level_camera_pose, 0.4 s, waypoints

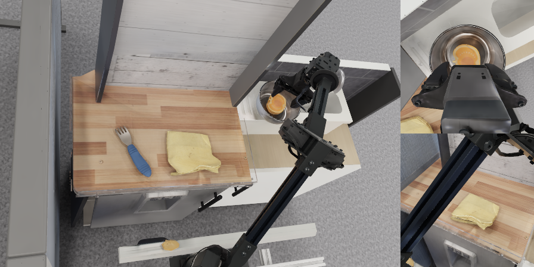R 447 649 452, -2 100 0, 93 2 -37, 50. Camera 720, 29 86 42, 95 -32 0
R612662363498600500593502463050

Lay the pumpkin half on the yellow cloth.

R611659363498600499594501465051
